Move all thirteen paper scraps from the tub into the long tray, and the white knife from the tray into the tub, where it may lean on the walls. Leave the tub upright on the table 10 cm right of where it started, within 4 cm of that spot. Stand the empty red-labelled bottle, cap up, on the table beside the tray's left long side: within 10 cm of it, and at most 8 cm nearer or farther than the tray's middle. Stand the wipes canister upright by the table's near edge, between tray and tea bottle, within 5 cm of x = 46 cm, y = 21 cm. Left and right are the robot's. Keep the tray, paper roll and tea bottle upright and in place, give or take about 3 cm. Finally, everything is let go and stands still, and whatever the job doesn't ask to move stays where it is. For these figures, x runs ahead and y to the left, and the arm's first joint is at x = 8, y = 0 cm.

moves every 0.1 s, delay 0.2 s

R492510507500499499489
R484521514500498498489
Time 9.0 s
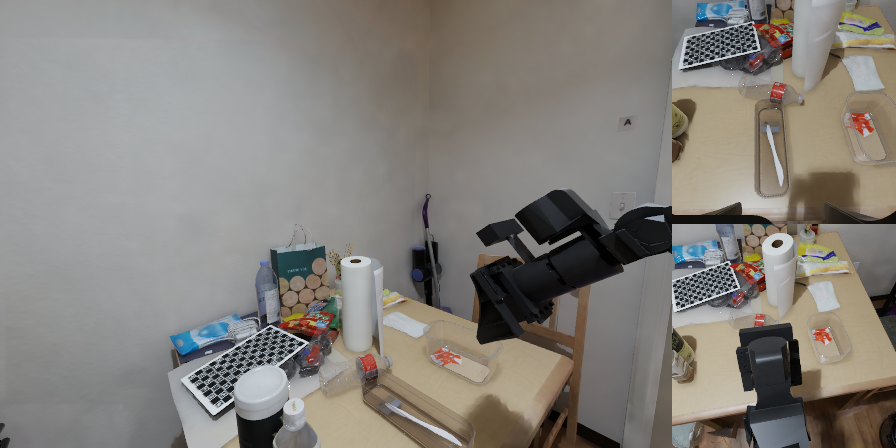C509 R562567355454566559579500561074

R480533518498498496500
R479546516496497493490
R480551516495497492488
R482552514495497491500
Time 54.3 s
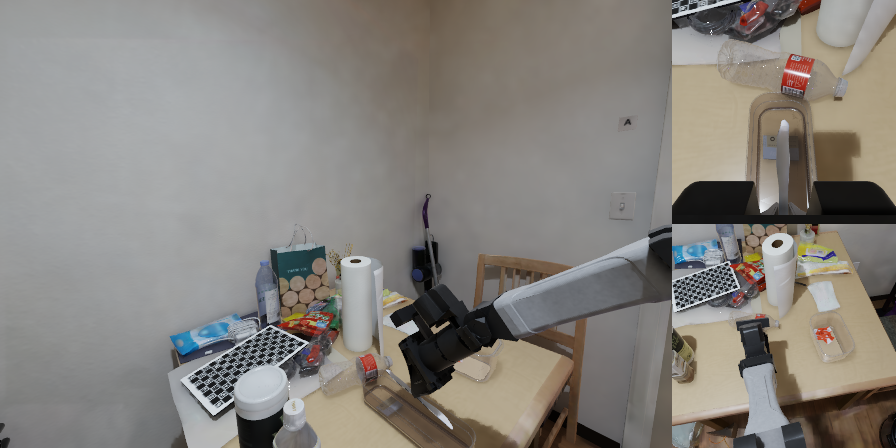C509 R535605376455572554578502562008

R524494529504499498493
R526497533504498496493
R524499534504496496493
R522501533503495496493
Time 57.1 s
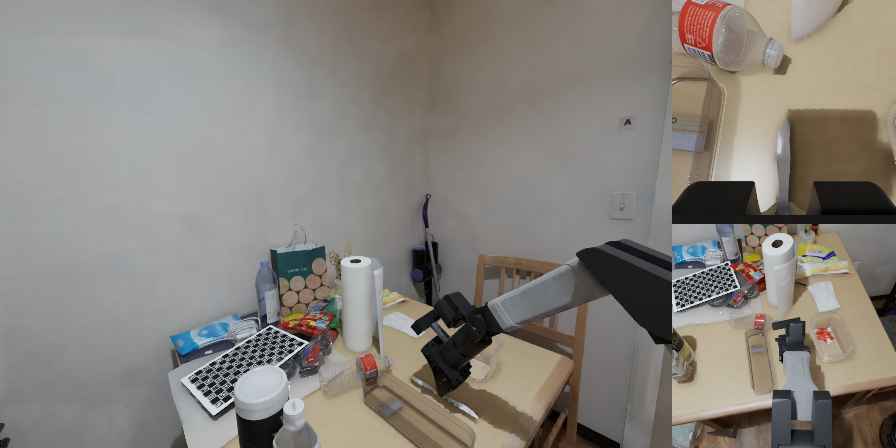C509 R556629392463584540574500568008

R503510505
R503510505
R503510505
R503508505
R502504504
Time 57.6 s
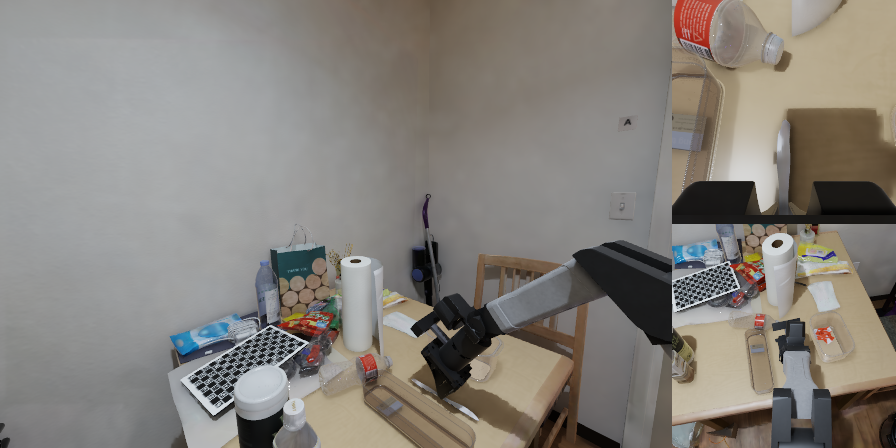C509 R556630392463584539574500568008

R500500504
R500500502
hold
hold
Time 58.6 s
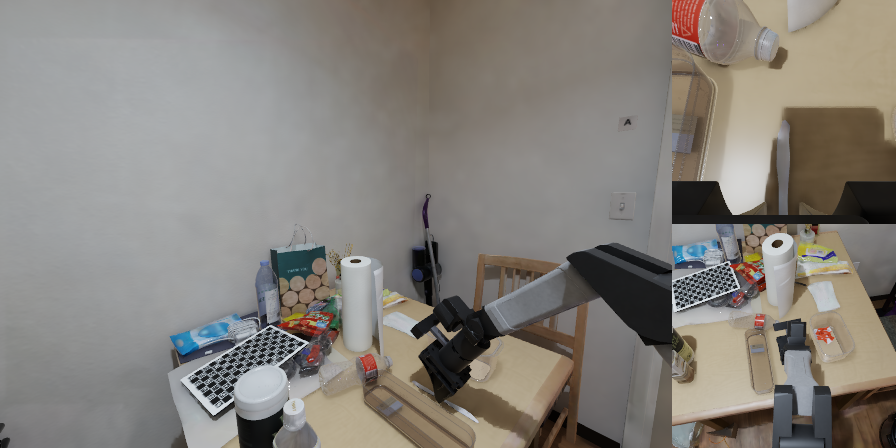C509 R557631393464584540574500568027

R497467507507500503500
R497447507509500504500
R497426506511499505500
R496411506513498506500
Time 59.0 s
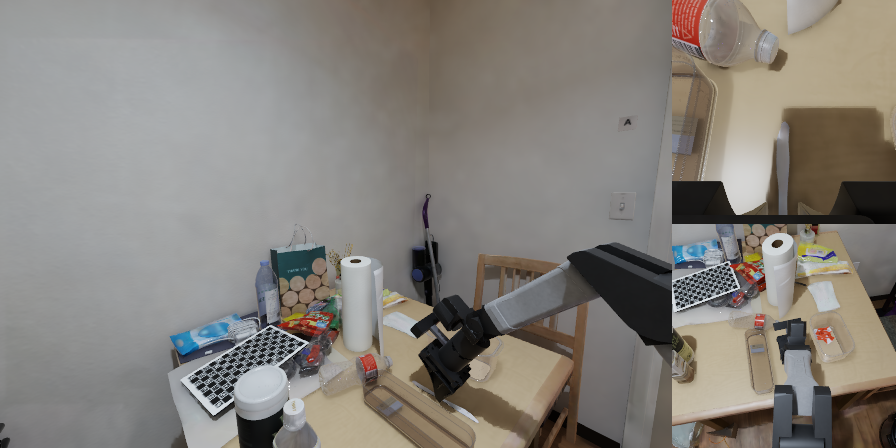C509 R557629394463584540574500568027

R495428508512498506500
R497431505511498505500
R504441503510497505500
R508438505512497506500
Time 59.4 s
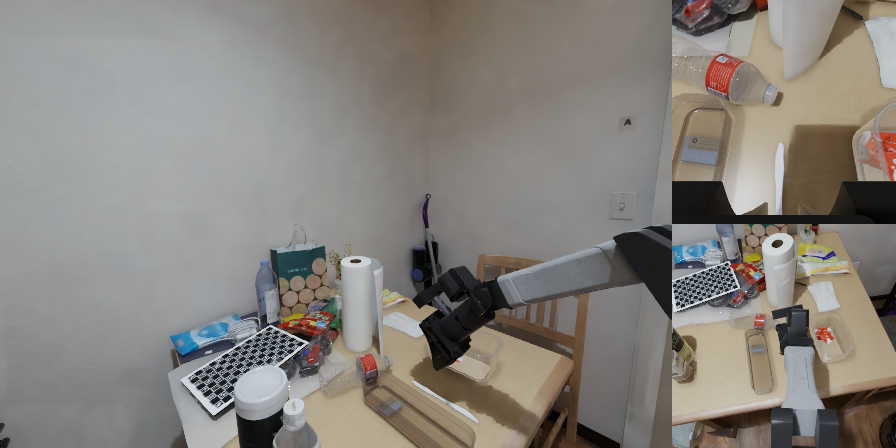C509 R556609396459578548573496568027

R516453515514496507505
R522472521515496507505
R518488513510496505500
R520507503505495503500
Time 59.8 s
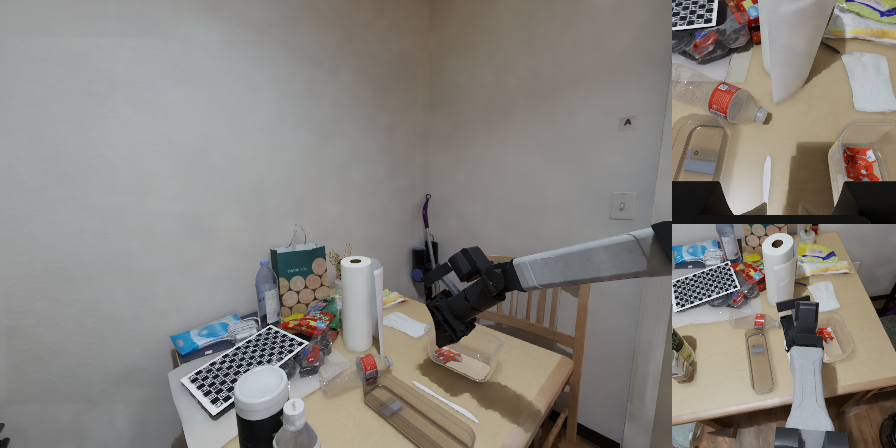C509 R560596404454567559573491568032

R515511500505494503500
R515511502505494504500
R511511496502495502500
R508512495500495502506
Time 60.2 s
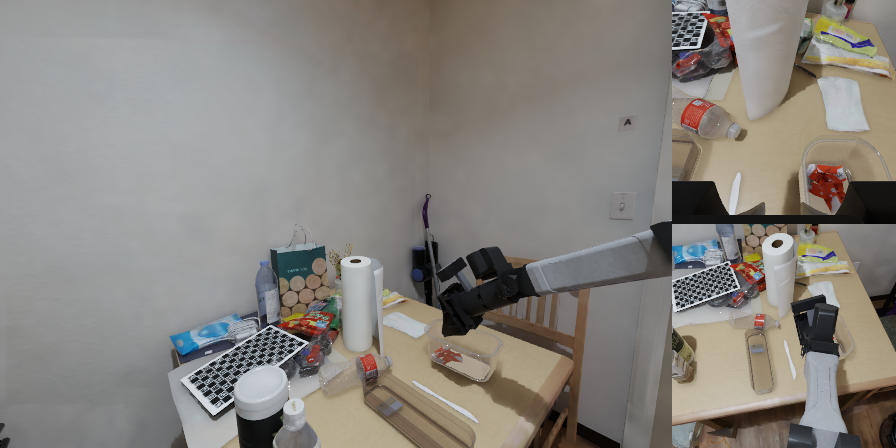C509 R567598410451559564573487568032

R505514495500495501506
R506515496500496502500
R507519495499497501500
R506522493497497501500
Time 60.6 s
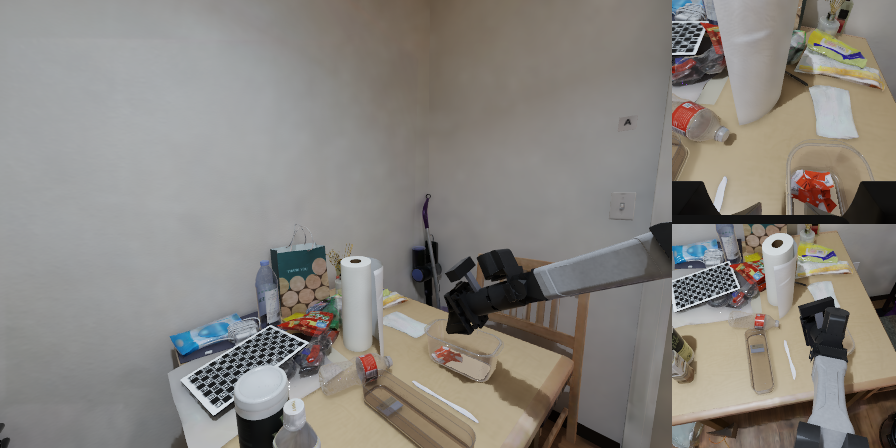C509 R570597413448554566572485568038

R504521492497497500500
R504519493497497501500
R504518493498497501500
R504518492497497501500
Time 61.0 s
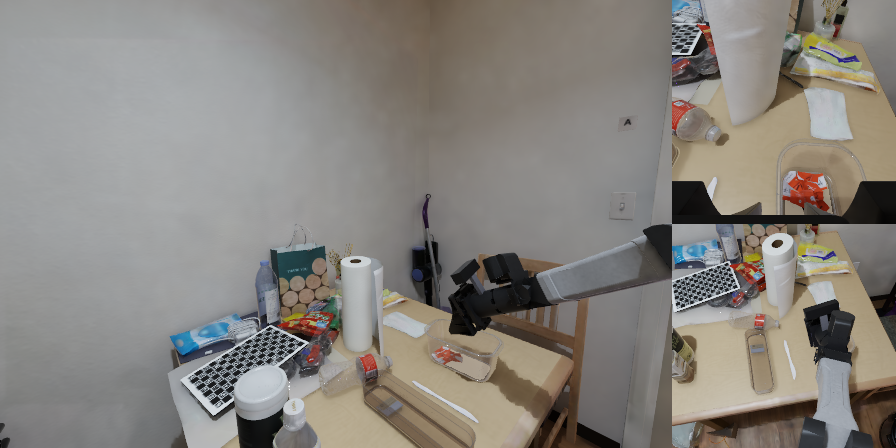C509 R572599415447552567571484568038

R501518490496497500500
R499517489496498500500
R498515489496498500500
R498514488496498500500
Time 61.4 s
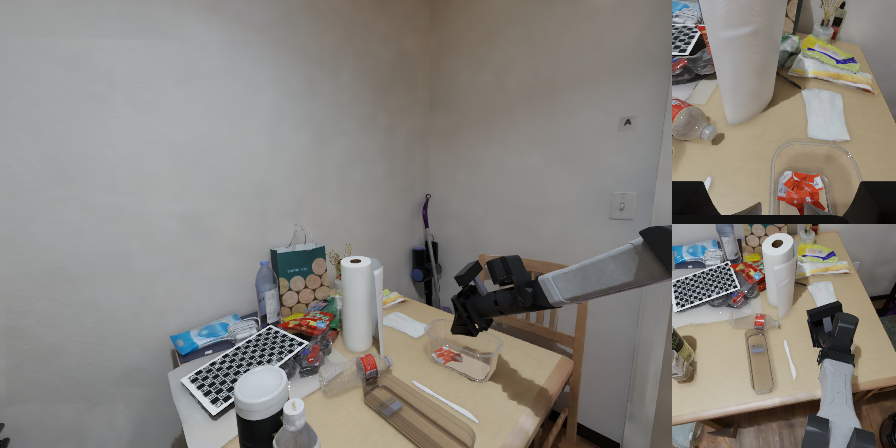C509 R574600416446551567571484569038

R498514488496498500500
R498514488496498500500
R498510491497498500500
R498504495
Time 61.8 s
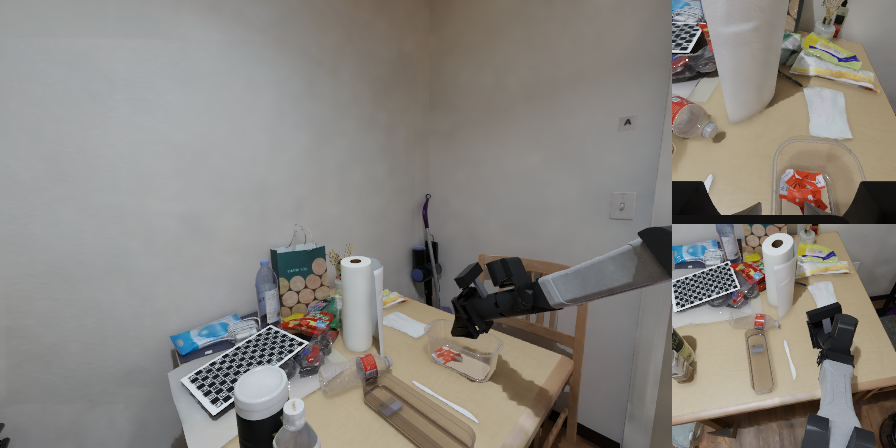C509 R574602414446553566570485569038

R499501497
R499501498
hold
hold
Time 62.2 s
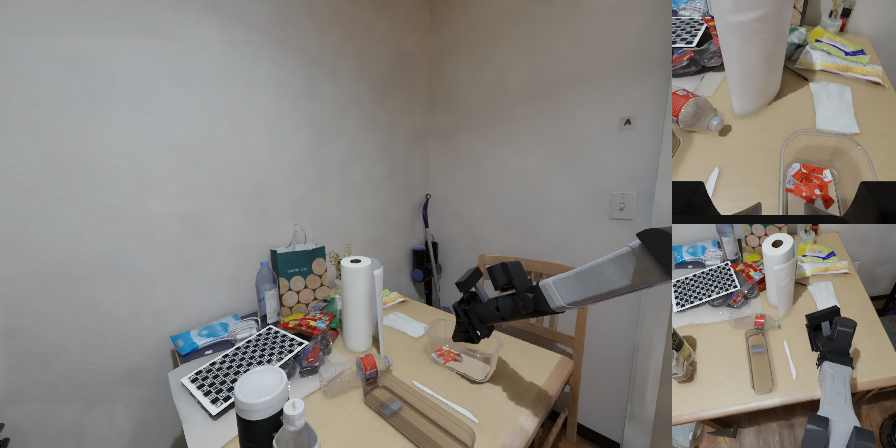C509 R574604413445553564570486571038

hold
R498509504
R496518507
R497520506
R497524504
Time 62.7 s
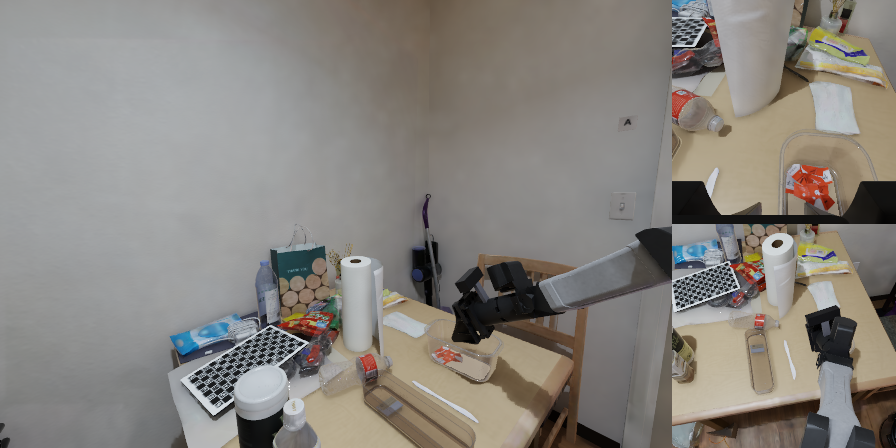C509 R573604414445552566570485570038

R497520505
R497517506
R498513504
R497511504
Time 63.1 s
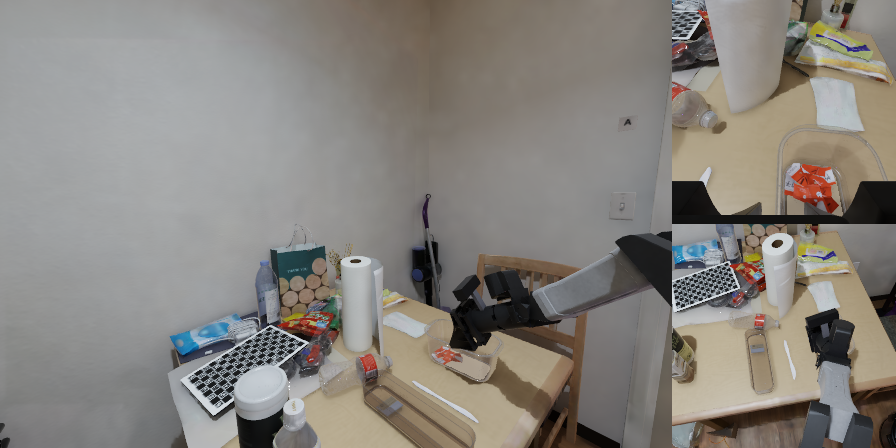C509 R573610416445553565570486570038

R496509505
R496510505
R496511505
R495510505
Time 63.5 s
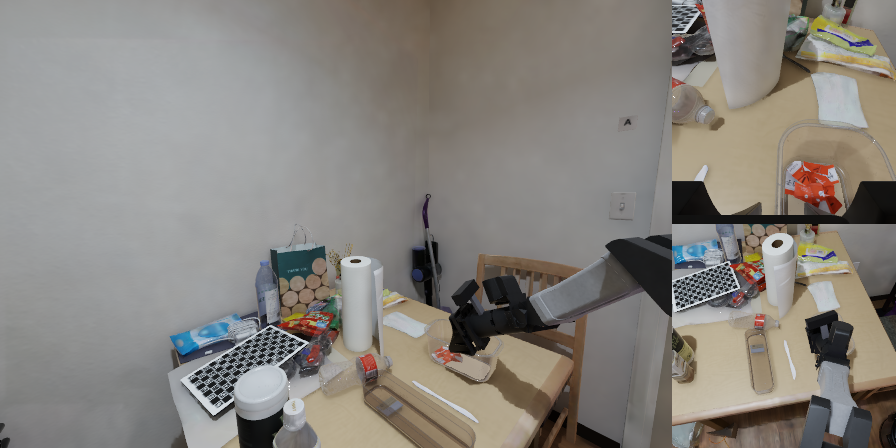C509 R573614416445553564570486571038

R495507505
R496504505
R496501505
R496499505
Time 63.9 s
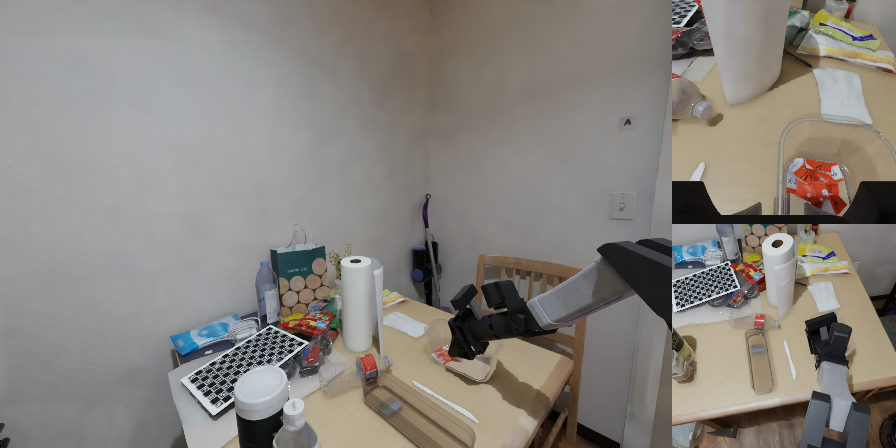C509 R573617416445554564569487571038

R496498505
R496499505
R497498505
R498497505
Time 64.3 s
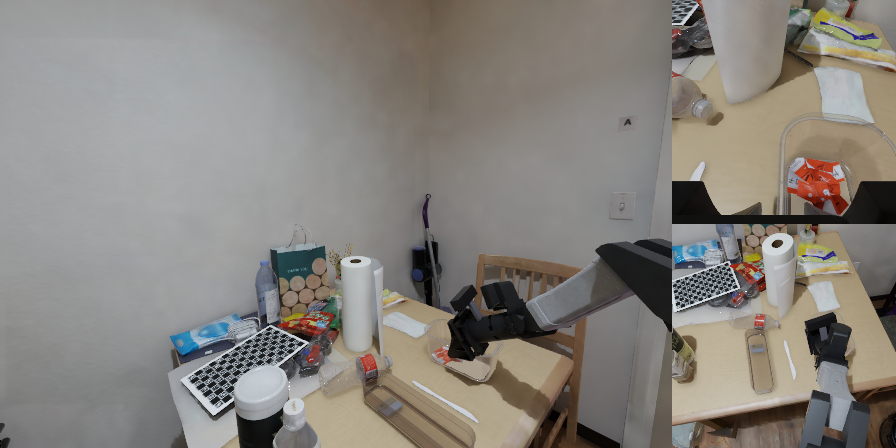C509 R572617416445554564569487571038

R499495505
R500494505
R500496503
R500498501
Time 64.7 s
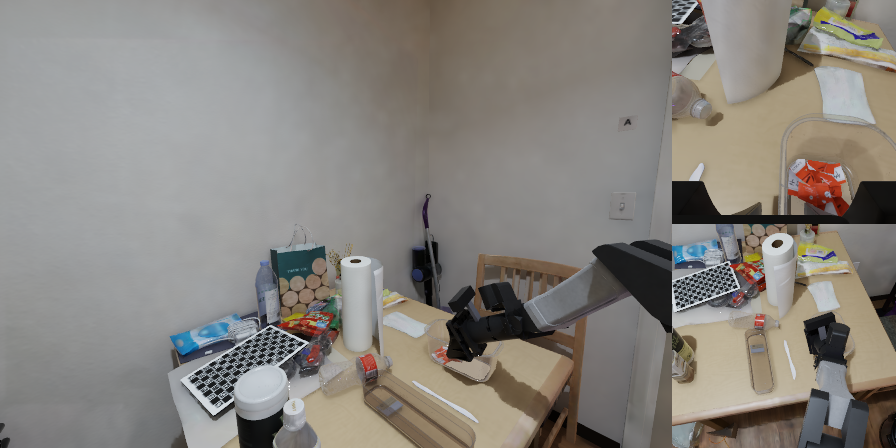C509 R572617417446554564570486570038

hold
R500500500500501500462
R500500500500501500462
R500500499500500500478
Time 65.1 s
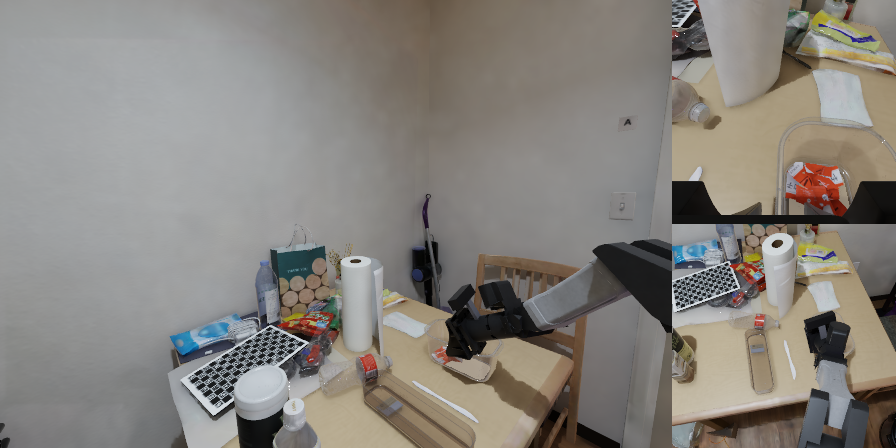C509 R572616418446553565570486570022

hold
hold
hold
hold
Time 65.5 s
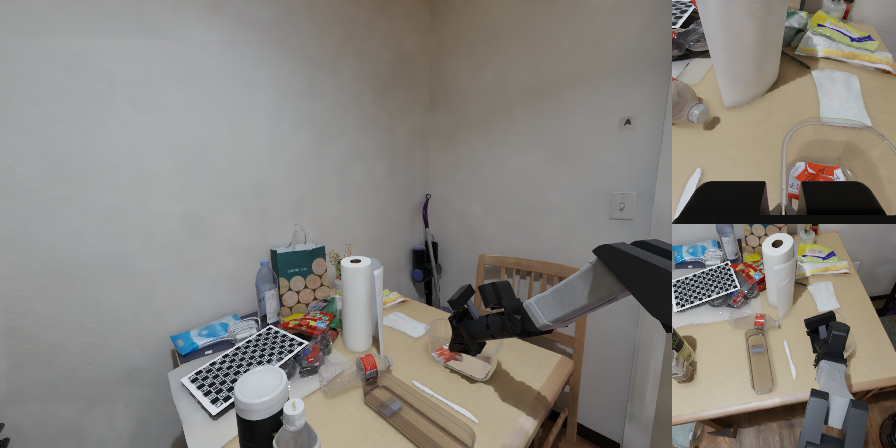C509 R572616418446553565570486570001

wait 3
R500488500501500500499
R500476501503500501499
R498454497500502501499
R496433493497504501499
R485424491497510504499
R476422492499516507499
R470433487498520508499
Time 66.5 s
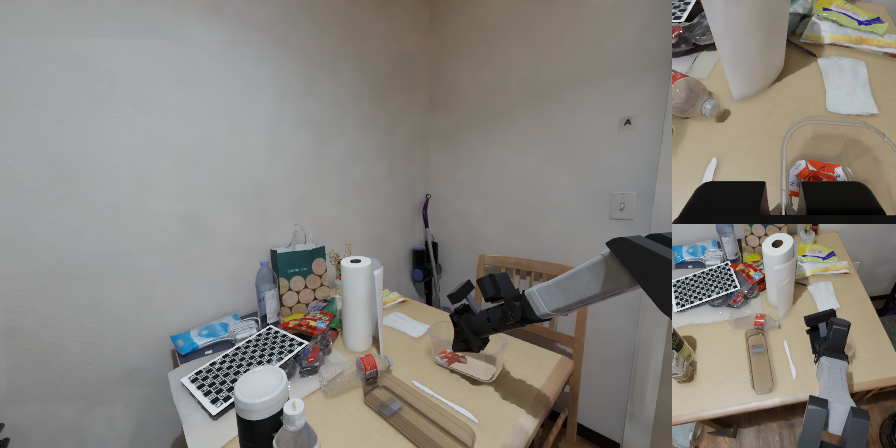C509 R571610413449562560572493569001

R471446483495522508499
R482460488496519507499
R483465488496520507499
R480465486496521507499
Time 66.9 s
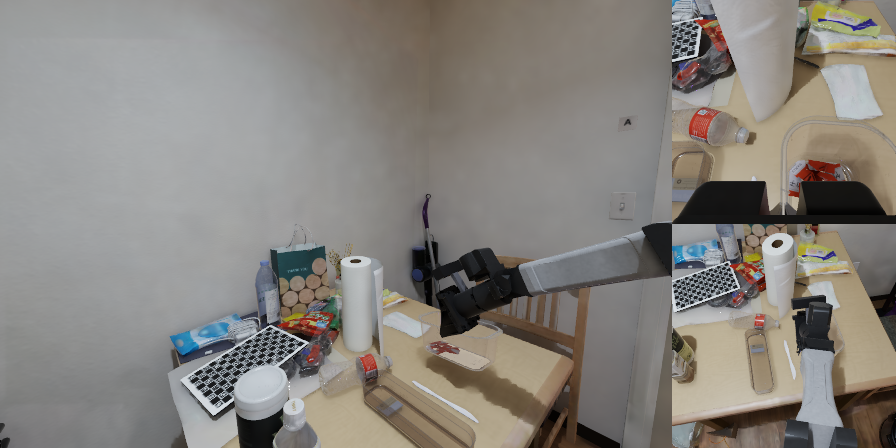C509 R559598405454565561581502558001

R482464488498519507499
R475460486499519508499
R475459483498520508499
R479461486499519508499
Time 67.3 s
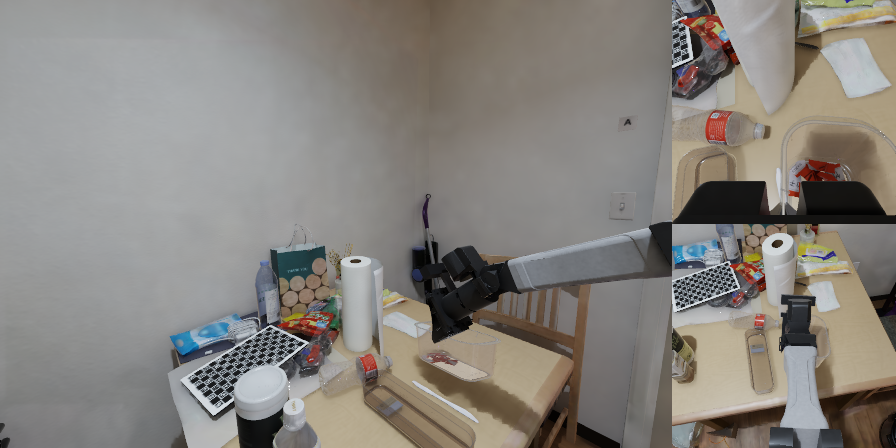C509 R552597398463571560589509544001

R476461486499520509499
R475462484497521509499
R478464487498520509499
R474467486498520509499
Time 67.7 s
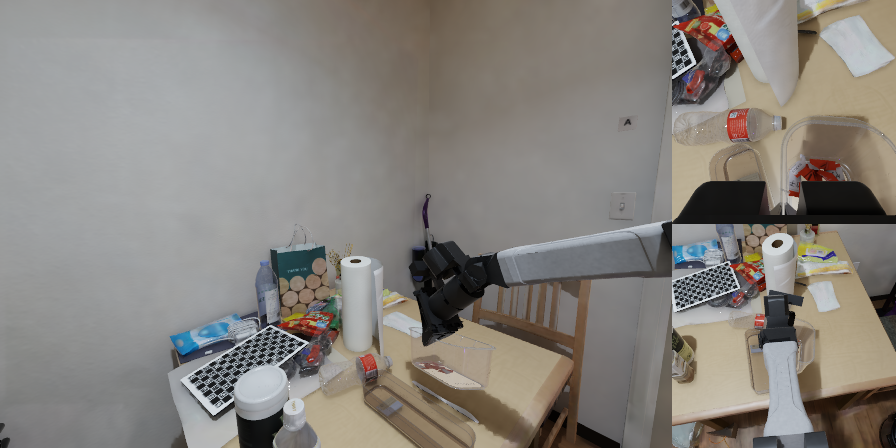C509 R544593390471576558595514528001

R474474483495521508499
R476480487496519507499
R472485487495519508499
R472490483492520507499
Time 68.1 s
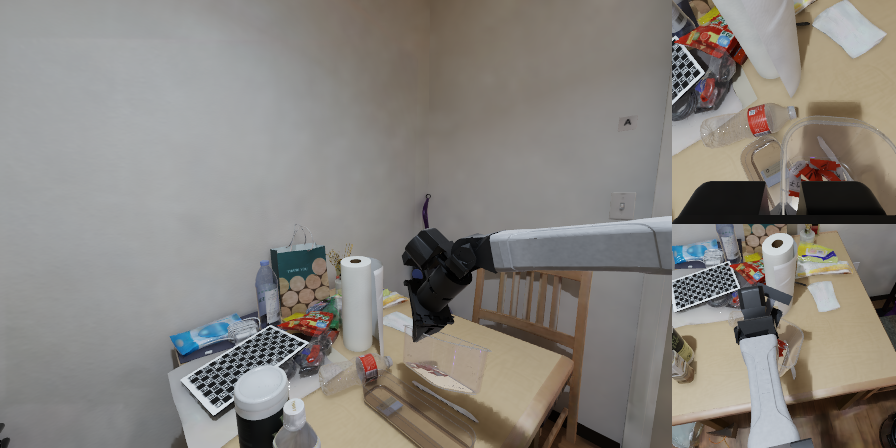C509 R534585382476578558597521512001

R475491486493519507499
R470488485494519509499
R470486484493520509499
R474487487494518508499
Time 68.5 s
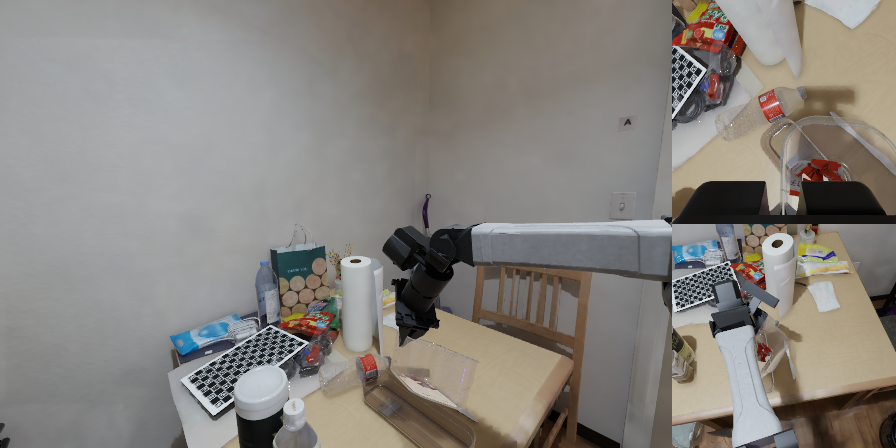C509 R526584375482583552597524495001

R473491492492516512499
R475495496489515515499
R478500502486512519499
R480504505484508522499
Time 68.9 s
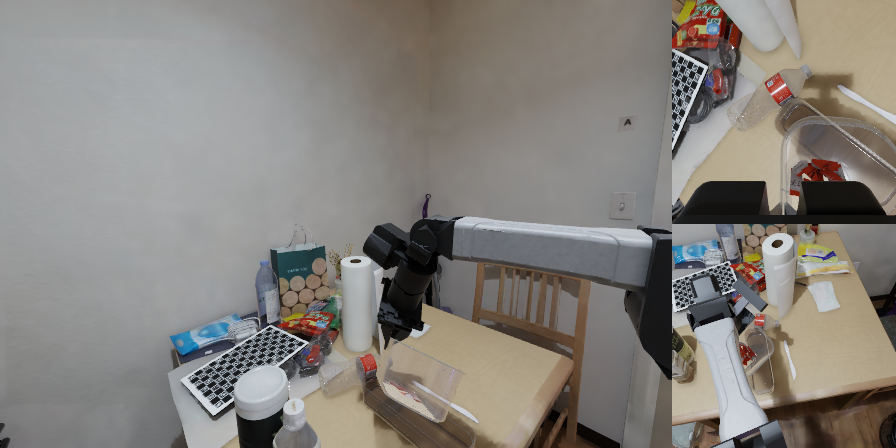C509 R518581370483586547593530479001

R484504508484505522499
R491507508484503519499
R494513503485501514499
R496514498487500509499
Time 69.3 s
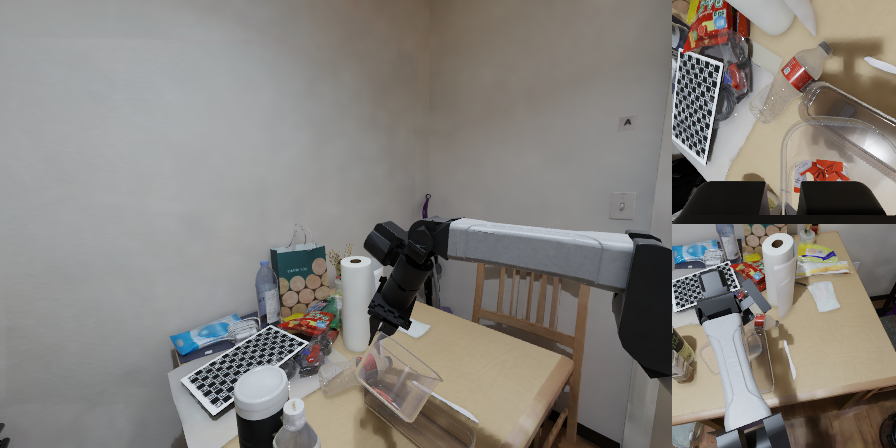C509 R512580374466586539583547469001

R495513497488500508499
R495511500489500509499
R496512503488501511499
R498514504487501510499
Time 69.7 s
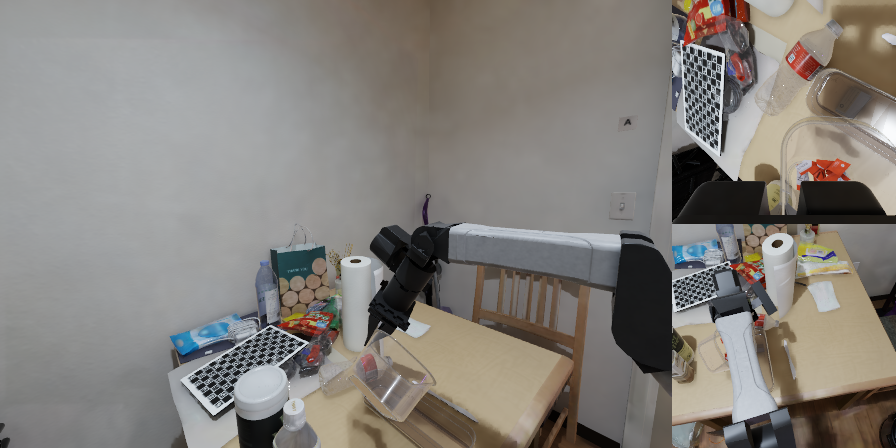C509 R509581374457585532578552466001

R501513501489501507499
R501511498492501504499
R501508497494501502499
R502505498495501501499
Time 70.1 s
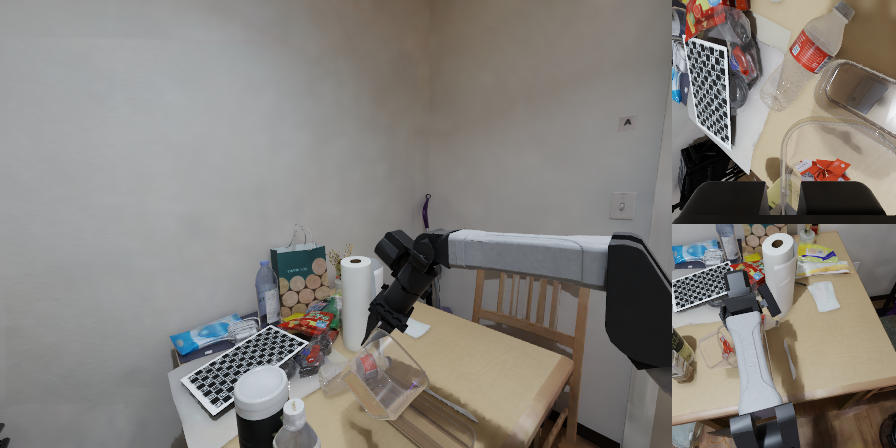C509 R508583375451583526574556461001

R502504499496501501499
R502504499496501501499
R503505500497501500499
R503505501
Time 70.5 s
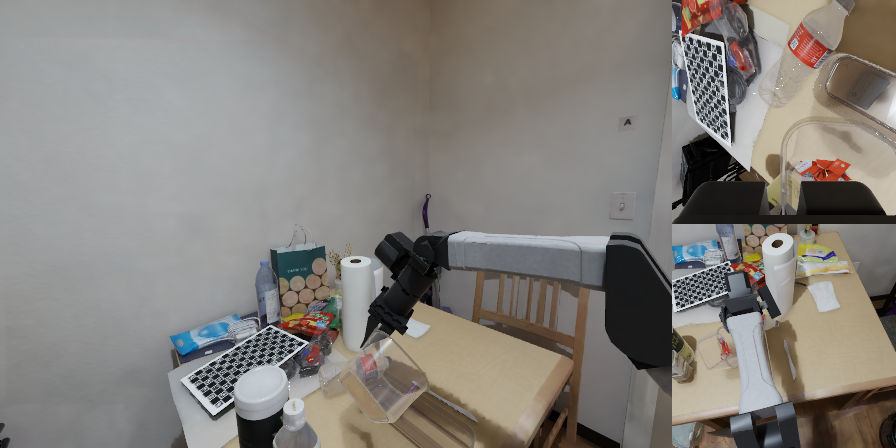C509 R508583375449583524573556460001

R503505500
R502504500
R501503499
hold
